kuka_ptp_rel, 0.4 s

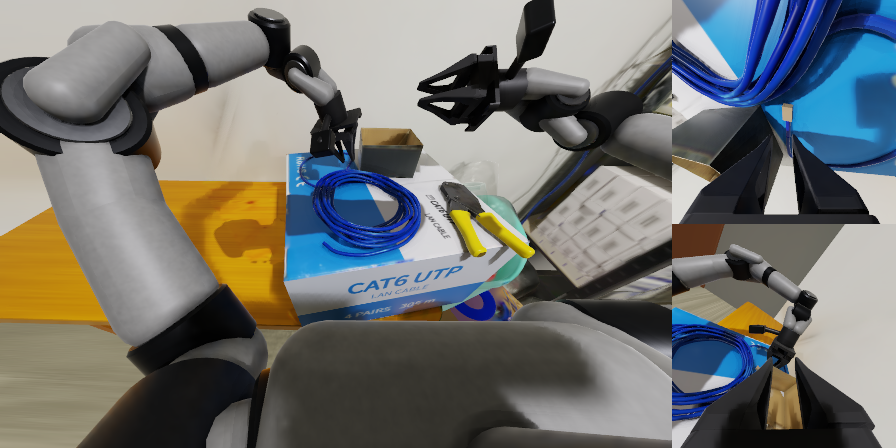R joints 35 111 73 -123 92 -25 -53, 440 -84 418, 9 99 -5, 78 -4 62, 27. L joints 42 161 85 -77 29 -74 -58, 505 38 277, 9 -34 -94, 30 91 -30, 23. Torso joints 480. Base. Camera 63 63 486, 71 1 -71, 1 -100 0

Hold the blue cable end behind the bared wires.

R: GRIP(27.6)
L: PTP_REL {A1 -10.16, A2 0.29, A3 -7.80, A4 0.09, A5 11.22, A6 -3.37, A7 -2.47}
L: GRIP(23.8)
